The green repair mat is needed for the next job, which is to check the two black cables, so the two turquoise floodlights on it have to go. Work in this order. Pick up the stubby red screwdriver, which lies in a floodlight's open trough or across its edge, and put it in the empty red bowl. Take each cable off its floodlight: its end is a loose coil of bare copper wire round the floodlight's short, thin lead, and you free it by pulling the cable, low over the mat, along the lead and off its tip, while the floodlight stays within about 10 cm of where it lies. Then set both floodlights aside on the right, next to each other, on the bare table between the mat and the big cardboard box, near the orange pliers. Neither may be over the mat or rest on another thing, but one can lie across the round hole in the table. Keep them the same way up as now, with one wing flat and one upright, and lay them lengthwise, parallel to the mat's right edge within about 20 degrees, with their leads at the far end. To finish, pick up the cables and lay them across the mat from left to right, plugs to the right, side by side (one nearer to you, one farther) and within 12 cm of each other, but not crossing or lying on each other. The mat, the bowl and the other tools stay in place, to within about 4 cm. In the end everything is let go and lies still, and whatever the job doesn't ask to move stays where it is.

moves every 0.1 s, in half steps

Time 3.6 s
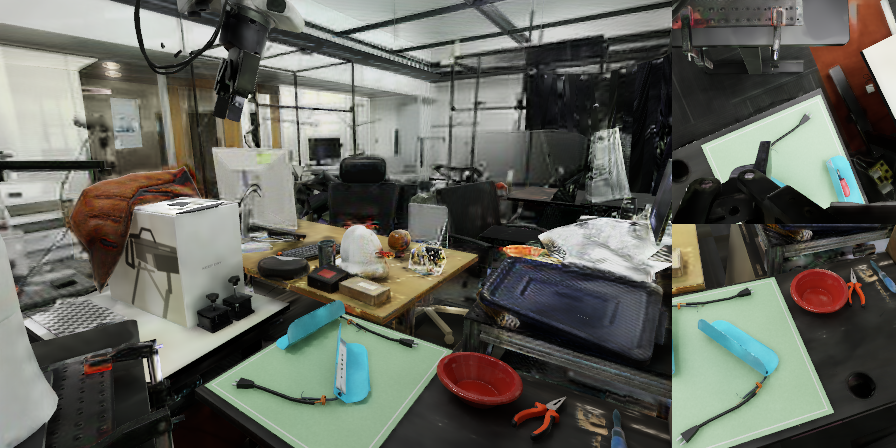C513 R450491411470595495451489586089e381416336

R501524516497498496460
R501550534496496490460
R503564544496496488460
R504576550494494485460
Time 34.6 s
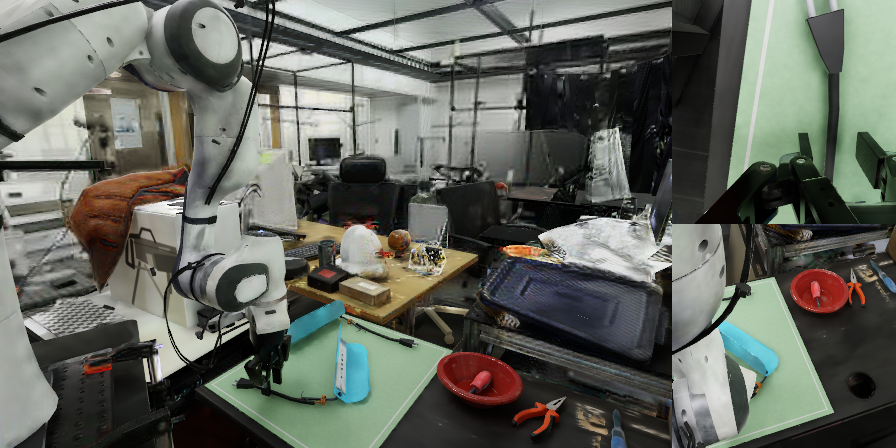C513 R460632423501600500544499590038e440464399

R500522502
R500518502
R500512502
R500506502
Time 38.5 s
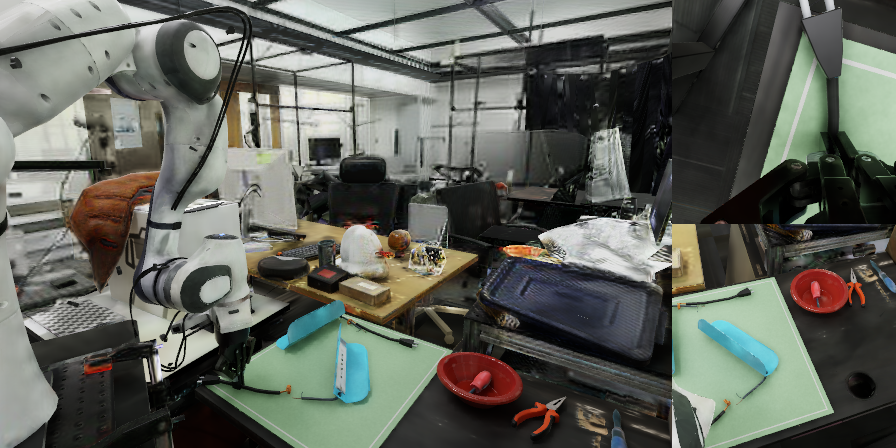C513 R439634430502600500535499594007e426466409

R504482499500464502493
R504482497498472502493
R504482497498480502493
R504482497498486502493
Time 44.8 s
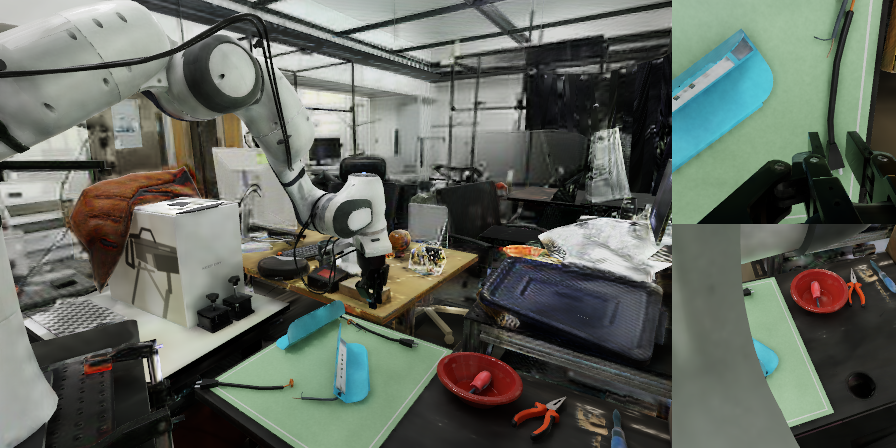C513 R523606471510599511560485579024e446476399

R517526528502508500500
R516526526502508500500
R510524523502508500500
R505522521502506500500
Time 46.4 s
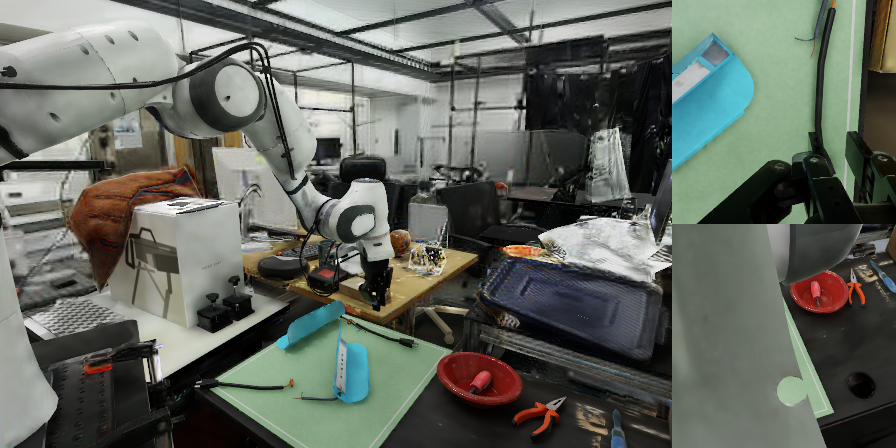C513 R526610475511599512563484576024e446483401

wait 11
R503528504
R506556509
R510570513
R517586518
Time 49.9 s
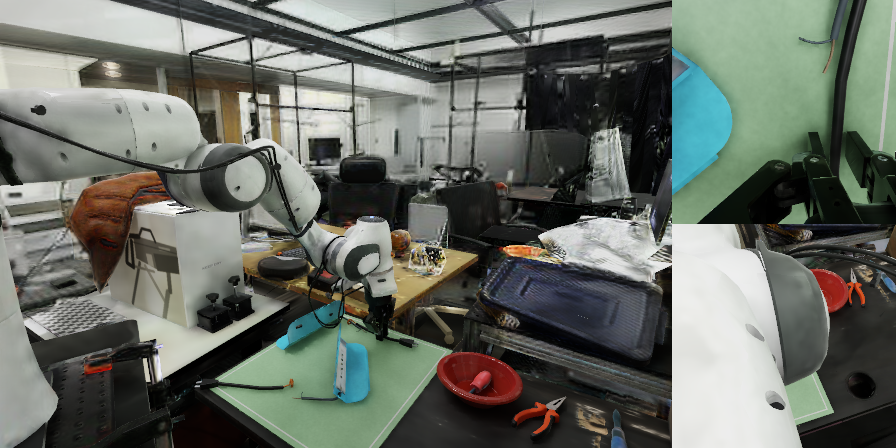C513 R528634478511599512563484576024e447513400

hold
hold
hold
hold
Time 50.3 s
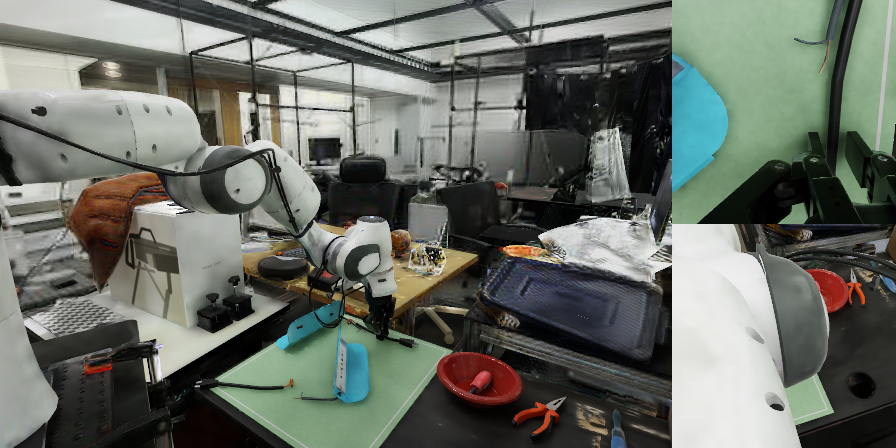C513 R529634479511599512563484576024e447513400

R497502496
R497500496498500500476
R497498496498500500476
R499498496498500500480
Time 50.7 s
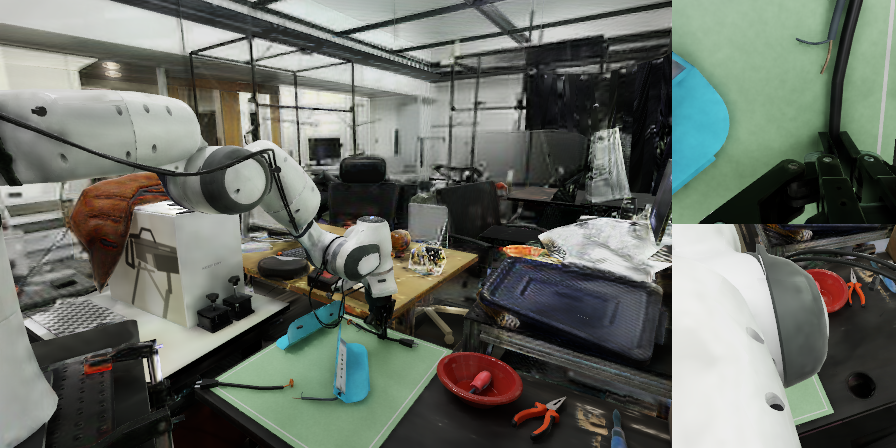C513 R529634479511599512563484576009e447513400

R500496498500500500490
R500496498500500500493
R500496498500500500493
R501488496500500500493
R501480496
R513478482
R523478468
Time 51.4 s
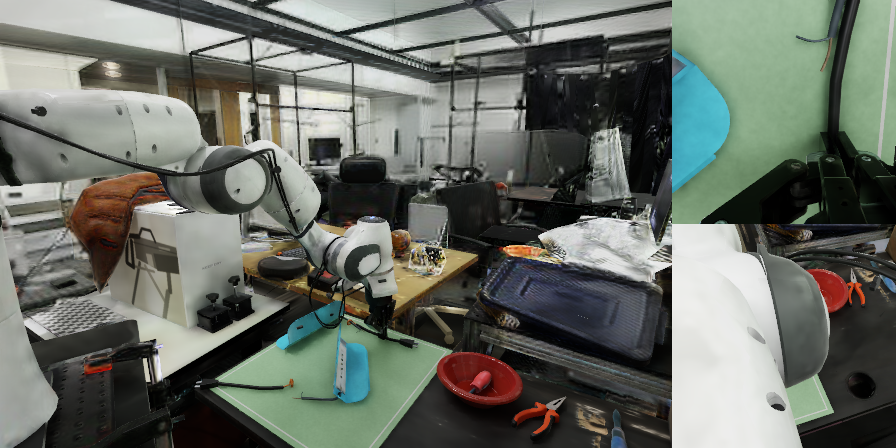C513 R529634478511599512563484576007e447513399

R535478452
R543478442
R532478456
R529478463
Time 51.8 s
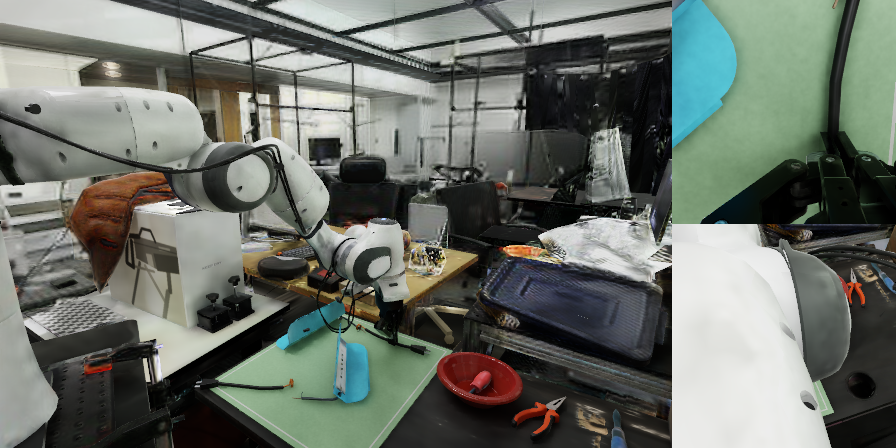C513 R535634470510599511565485575007e450512397

R522478470502494498493
R520480474502494498493
R513480482502494498493
R514480484502494500493
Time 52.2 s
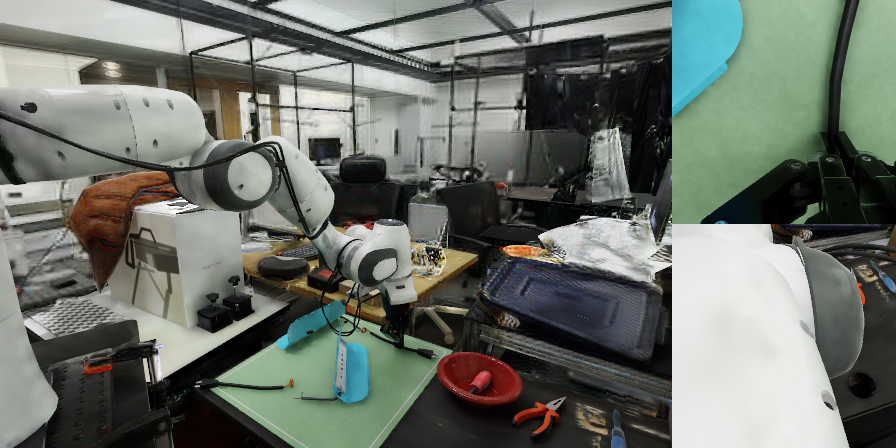C513 R538634465511599510565485575007e452511395

R514480486502494500493
R512480486502494500493
R512480486502494500493
R512480488504494499493
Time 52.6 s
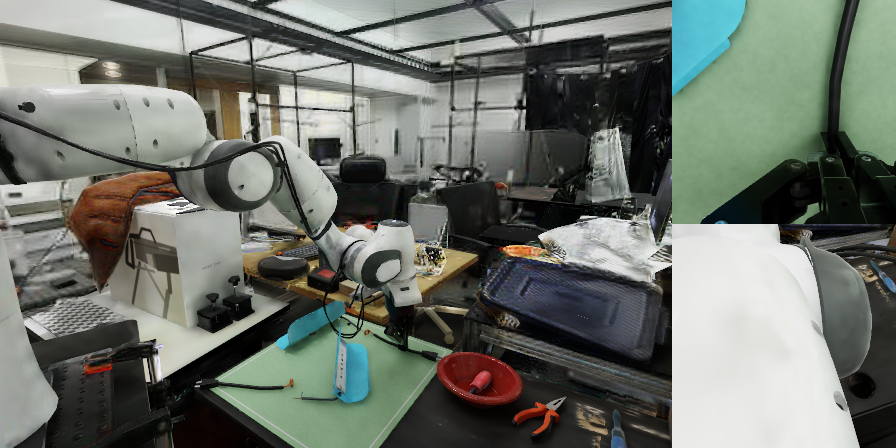C513 R540634463511599510565485575007e452511394

R510480488504494499493
R509480491504494499493
R505480495
R502480500
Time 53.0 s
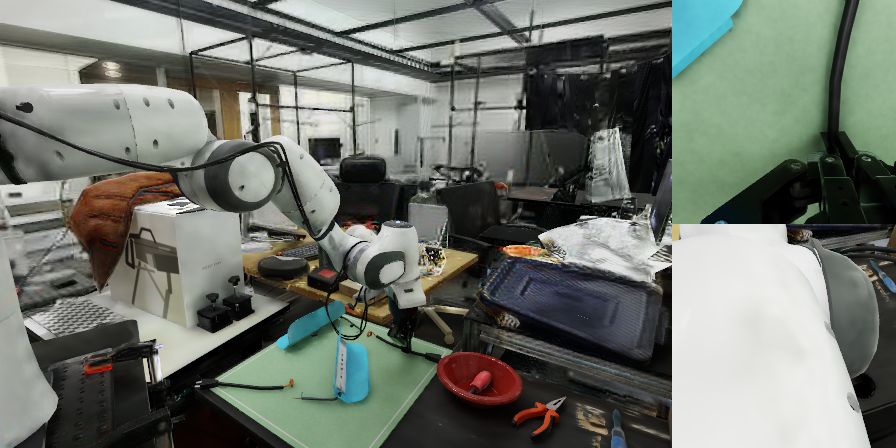C513 R542634461511599510564485575007e453511393

R500480502
R499480504
R496482501
R491492495
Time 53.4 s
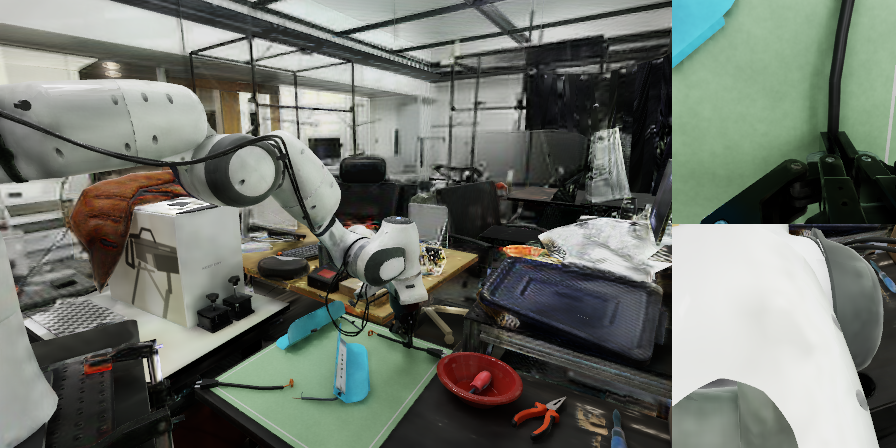C513 R543631462512599512563483576007e454509393

R491502493
R493508493
R495508495
R500506498
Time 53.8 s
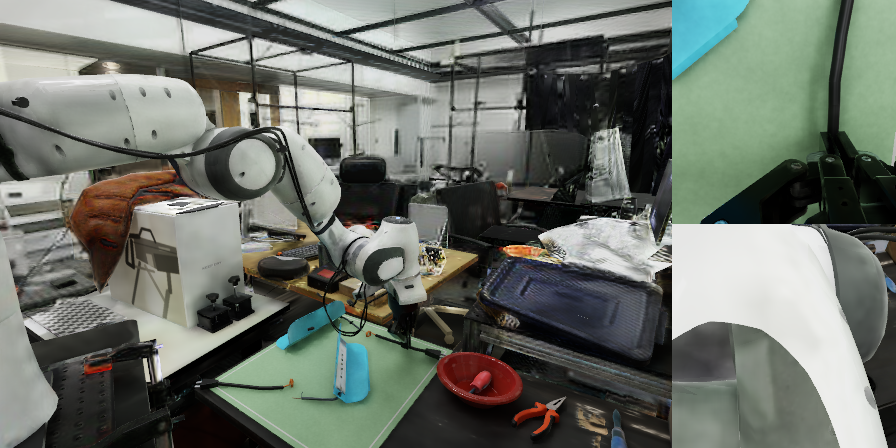C513 R542631461511599512562484577007e454507393

hold
R505500503
R505500503
R505498503
R505500503
R505500503
R503500504
hold
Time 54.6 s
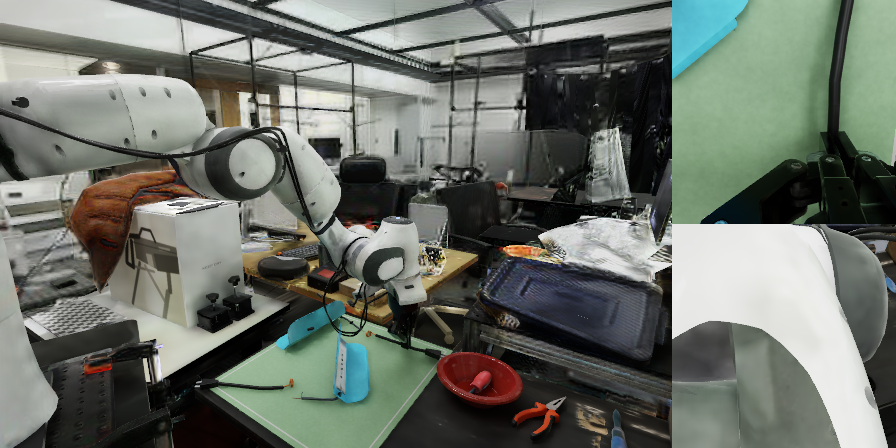C513 R542631461511599512562484576007e454507393

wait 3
R500504500
R500504500
R500504500
R500504500
R500504500498502500531
R498502500498502500531
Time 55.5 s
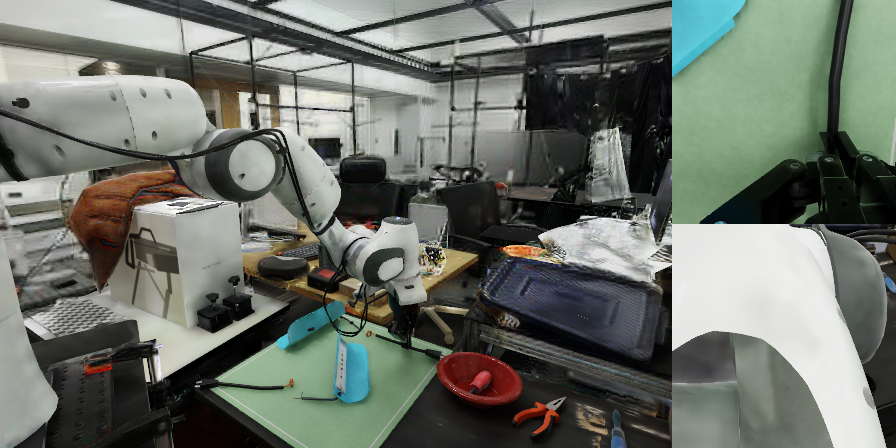C513 R542631461511599513562483576013e454507393

R498502500498502500529
R498500498498502500520
R493460493498502500509
R488420488498504502500
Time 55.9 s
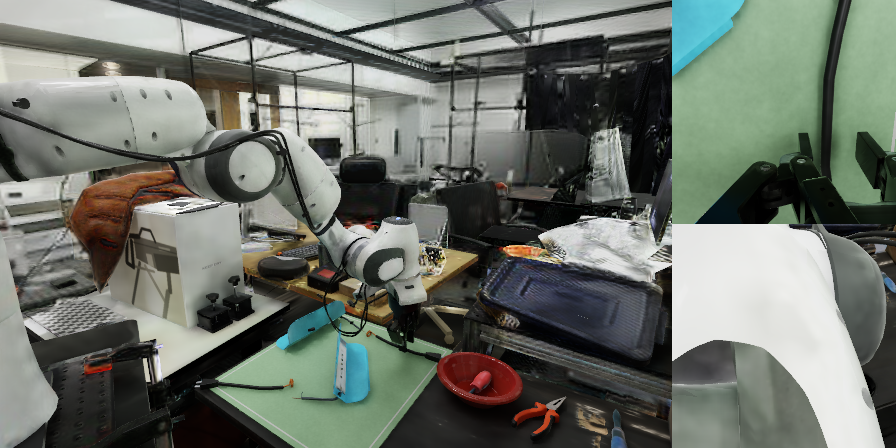C513 R542631461511599513562483576038e454508393

R468384477497518507500
R443360462496532513500
R419364450495542517500
R399378437491548522500
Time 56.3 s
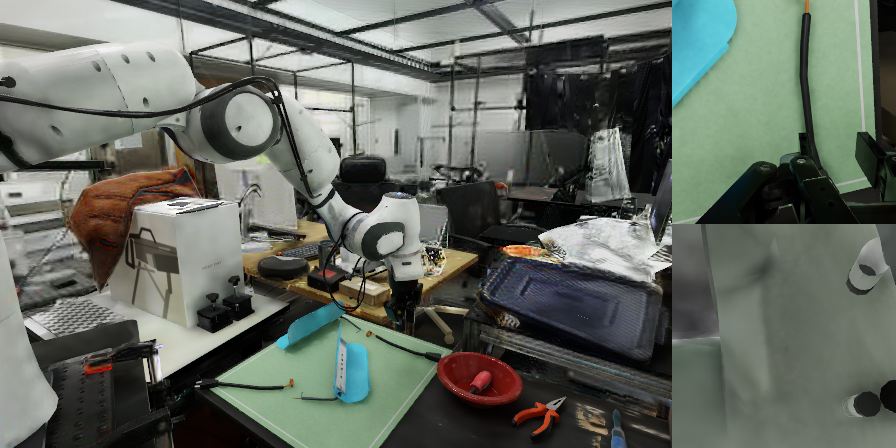C513 R540615462509599513574485566038e453490395

R389406427489552522500
R386430423489554522500
R386454423487554522500
R389468425487554520500
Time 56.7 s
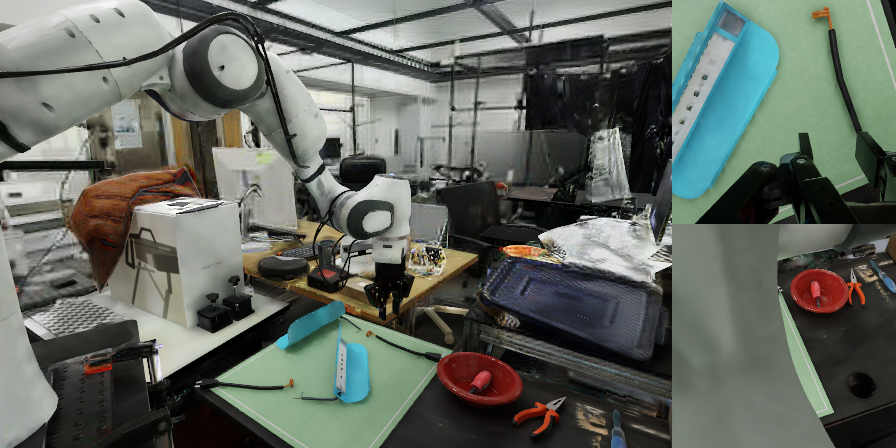C513 R528607456501600508589496545038e449474396

R393476428487554520500
R400478431489554518500
R422478444490540514500
R429478449492534511500
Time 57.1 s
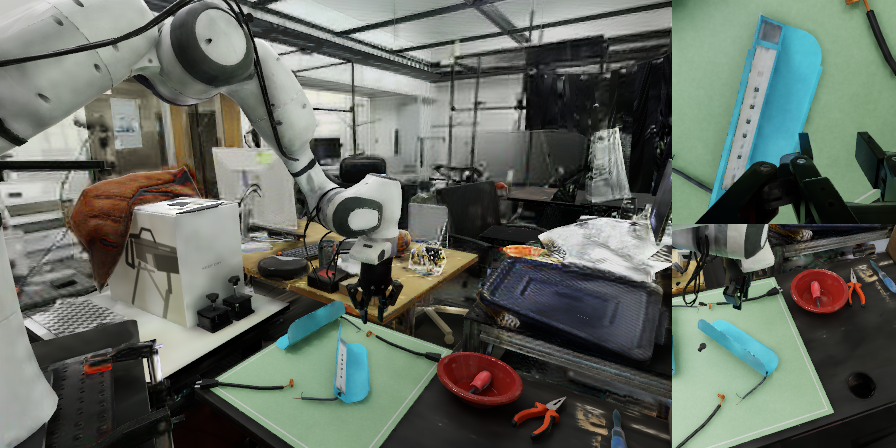C513 R517607450494600504597505522038e445468397

R436478452491532509500
R438478455491530509500
R445478458491526507500
R450478463493522507500
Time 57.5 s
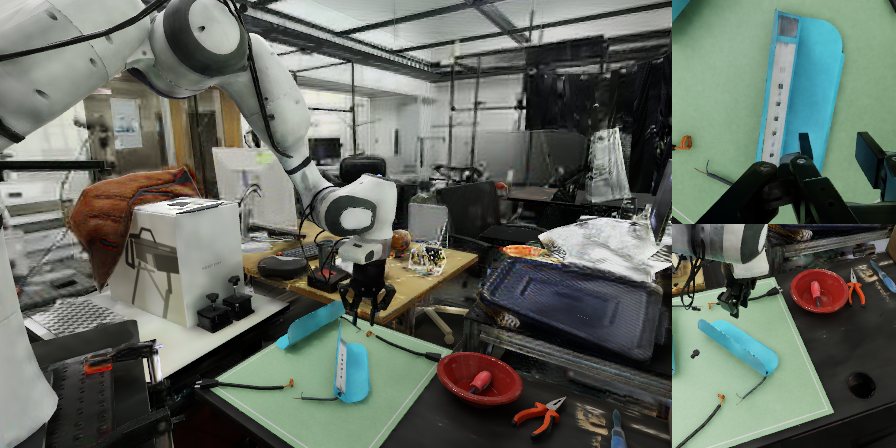C513 R512606447490600502599510509038e443465397

R454478465493520505500
R458478466495518505500
R460478468495516505500
R460478468495516505500
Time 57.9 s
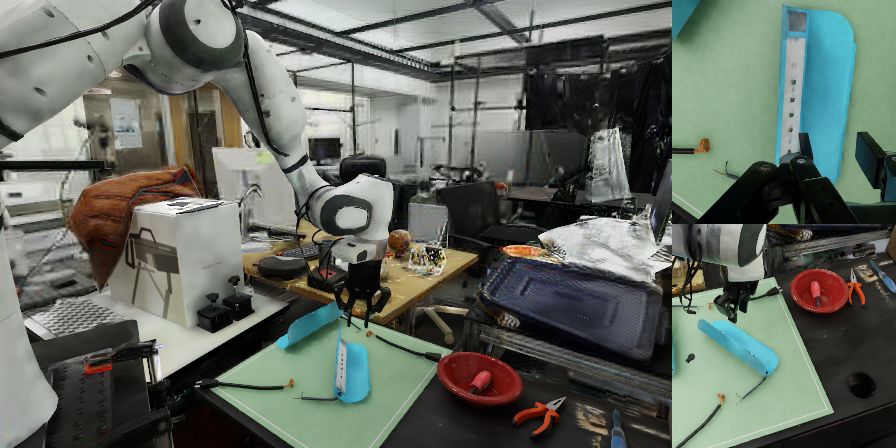C513 R508606445488599501599512501038e441463397

R460478468495516505500
R465480471494512503500
R472480474496508503500
R476480477
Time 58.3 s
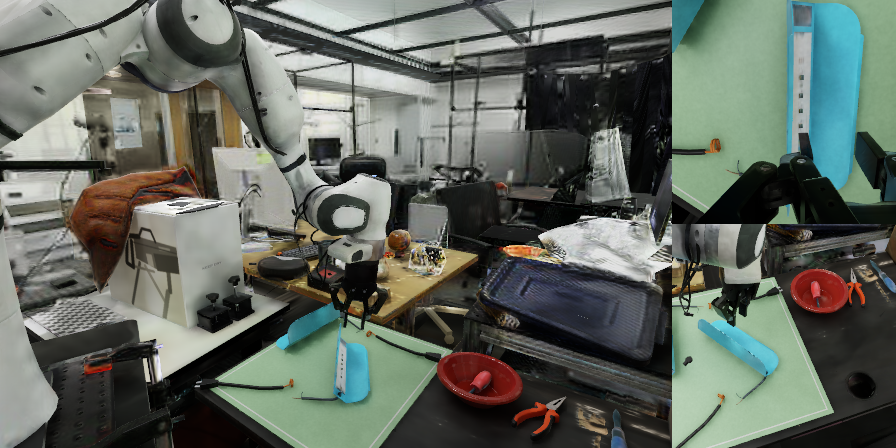C513 R506606444487599500599513496038e441462397

R478480477
R480480479
R480480479
R481482481
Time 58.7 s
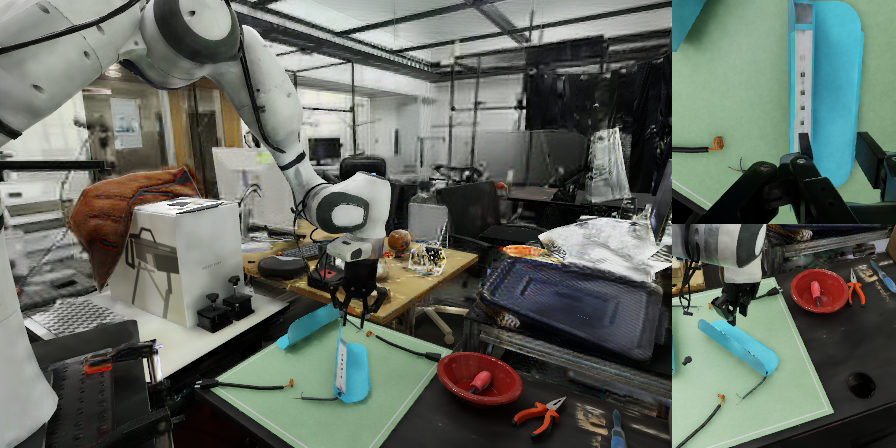C513 R506605443487599500599513495038e440461397

R481488483
R486496486
R493502493
R500506498
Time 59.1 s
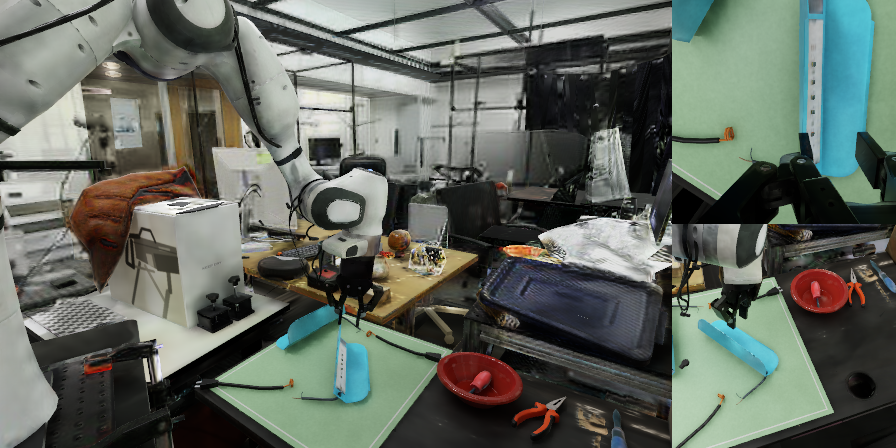C513 R503603441486599499599514494038e439458396

R504506501
R507506503
R507506505
R507506505
R507506505
R507506505
R507506505
R507506505
R507506505
R507506503
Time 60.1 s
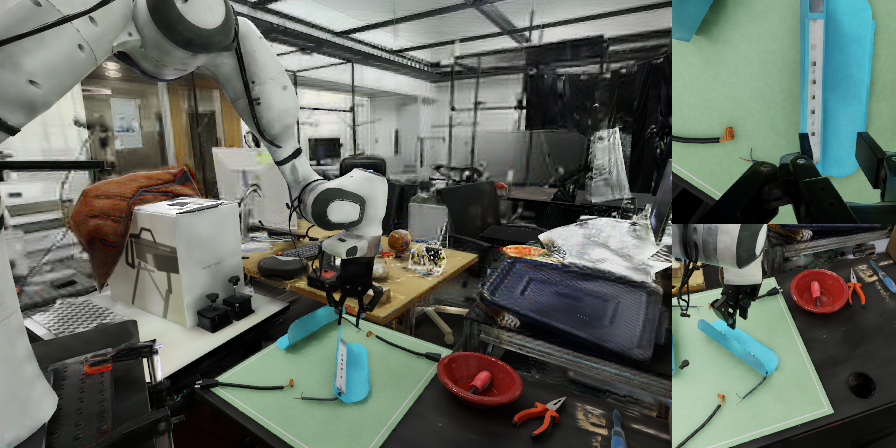C513 R503603441486599499599514494038e439458396

R505504503
R504504501
hold
hold
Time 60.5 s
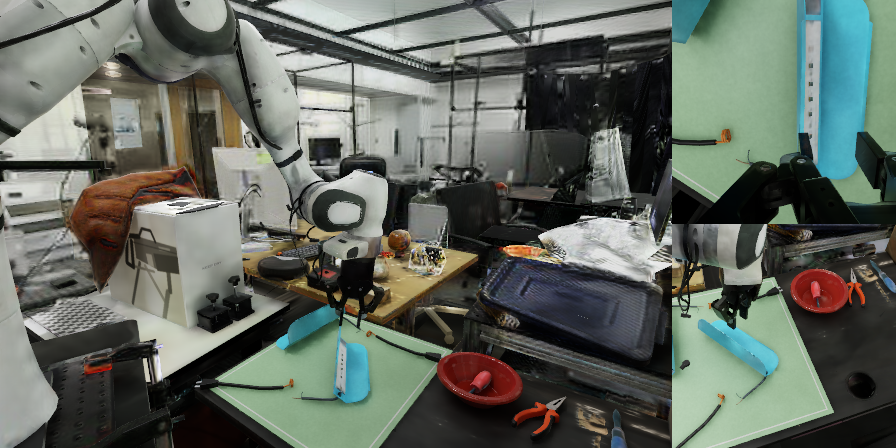C513 R504604441487599499599513494038e439459397

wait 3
R482522499
R466542501
R464546500
R462552500
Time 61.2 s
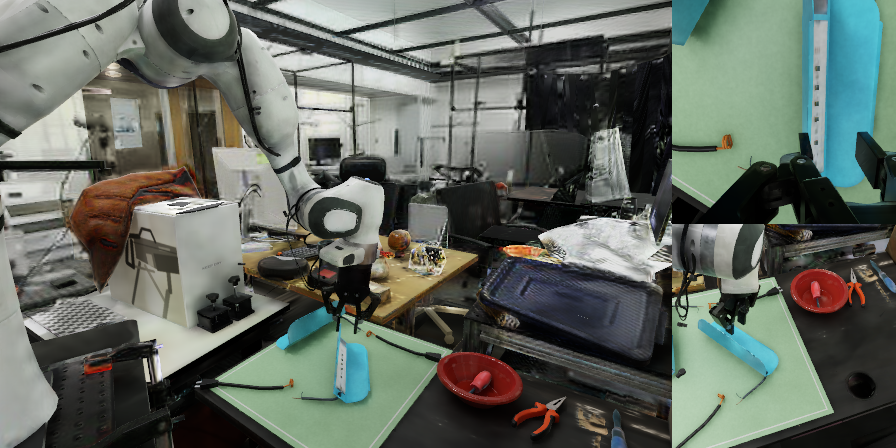C513 R501609442487599499599513494038e439461398

R467548499
R471544498
R476536500
R480530499
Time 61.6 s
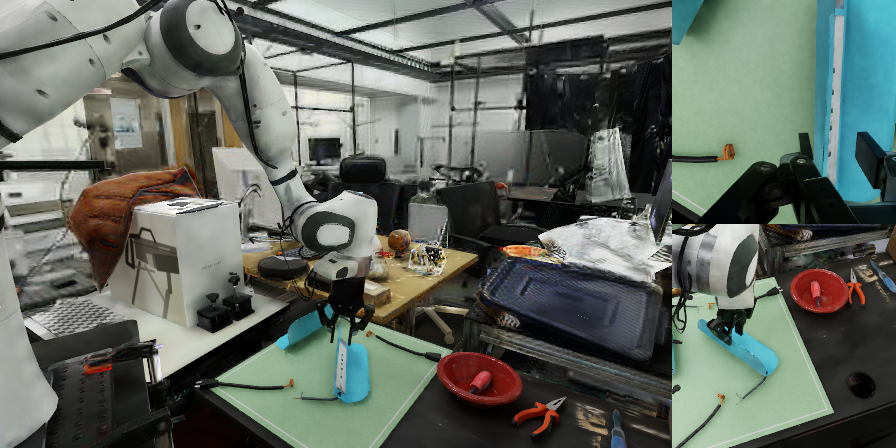C513 R498615441487599499599513494038e440465400

R484518501
R488516502
R488514504
R490516504
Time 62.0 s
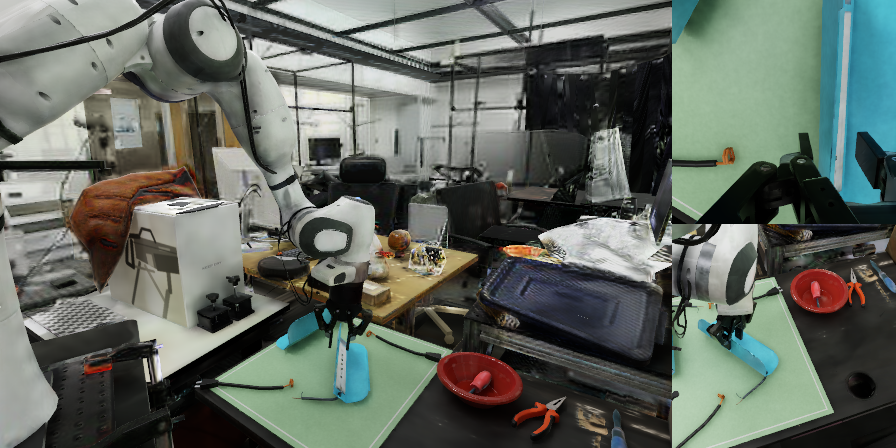C513 R497618441487599499599513493038e440466400

R490518504
R491520506
R493516505
R495510507
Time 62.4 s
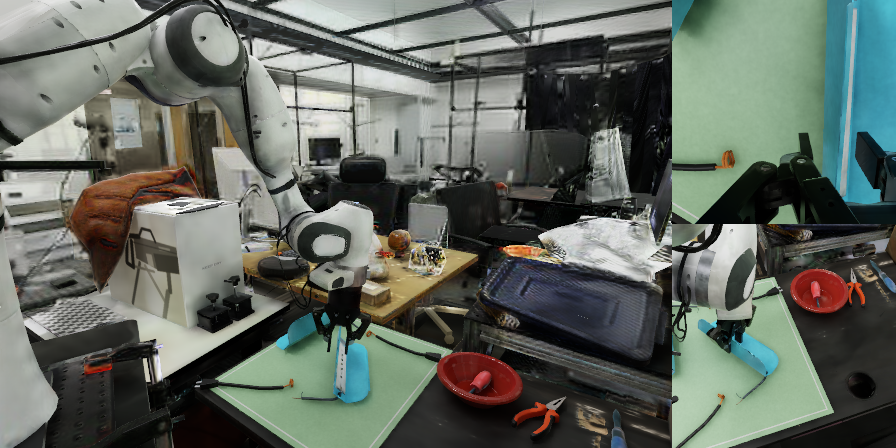C513 R496620441487599499599513493038e440468401

R497504507
R497502507
R497500507
R495500507
R497500505
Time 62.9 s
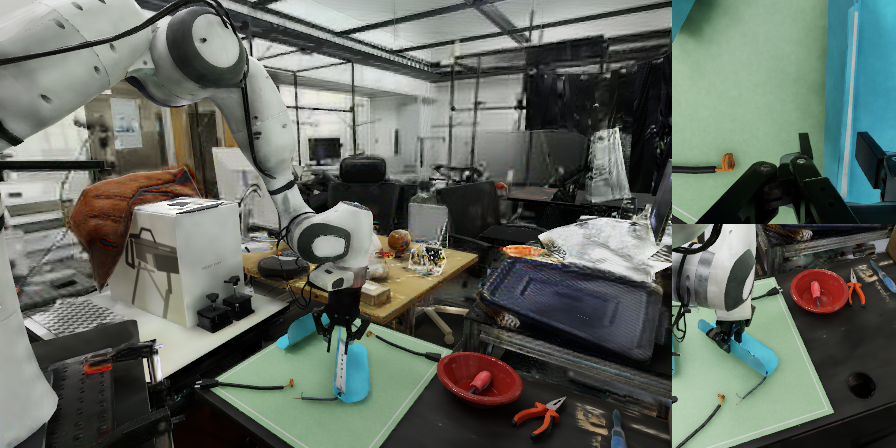C513 R496621441487599499599513493038e440468401

R496500503
hold
hold
hold
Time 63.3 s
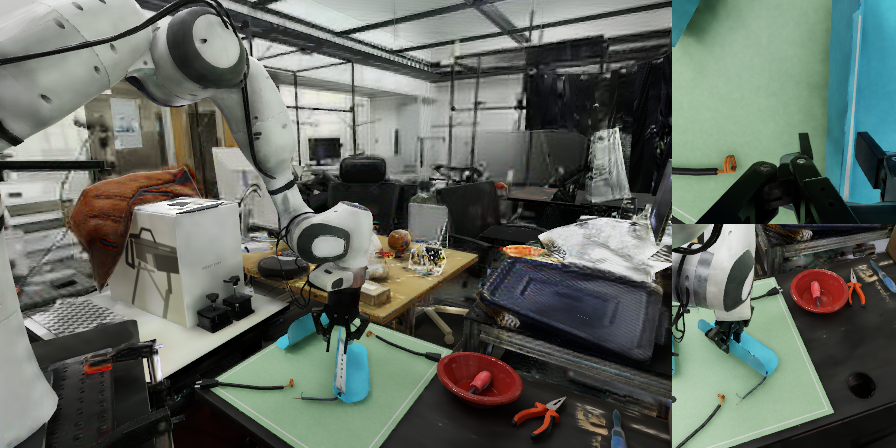C513 R496621442487599499599513494038e440468401

hold
hold
hold
hold
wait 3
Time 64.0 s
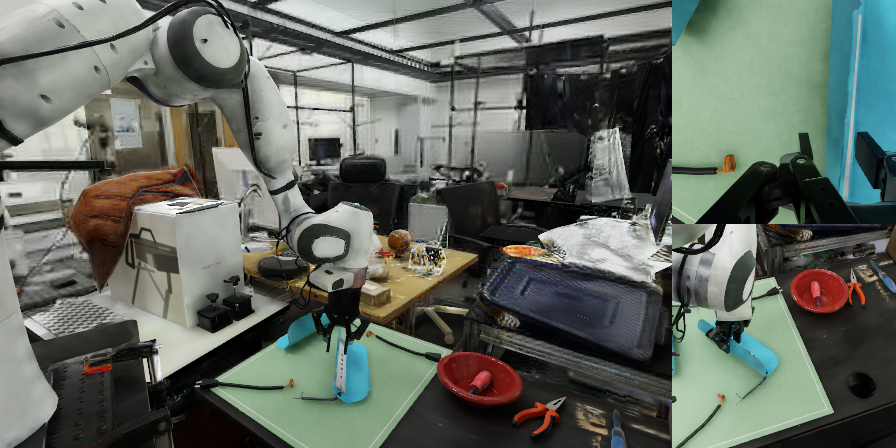C513 R496621442486599500599514494038e441468401

R500500500500500500462
R500500500500500500462
R500500500500500500465
R500500500500500500476
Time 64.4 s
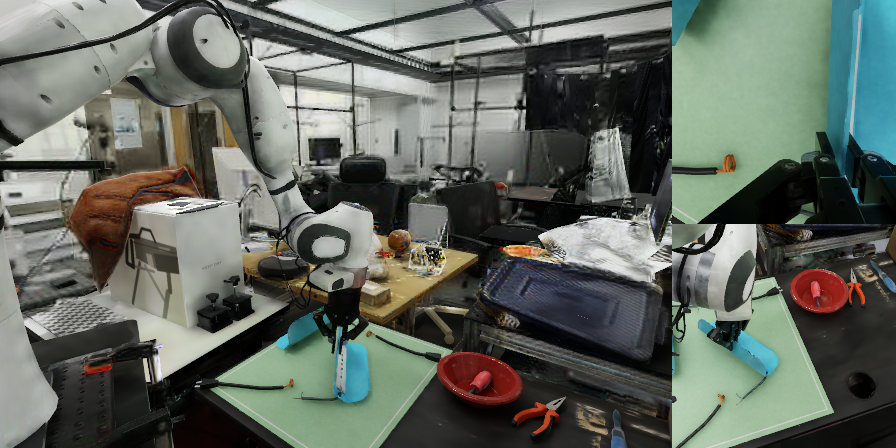C513 R496621442486599500599514494010e441468401

R500500500500500500487
R500500500500500500493
R509466493500494500493
R520434485502488498493
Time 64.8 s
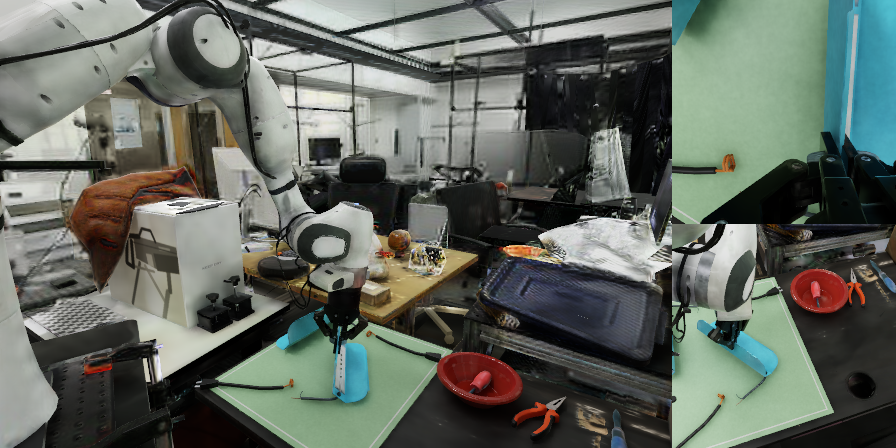C513 R497620442487599500599513496007e441467400

R533426466502474498493
R540428447502462498493
R539438429502452498493
R538448419500448498493
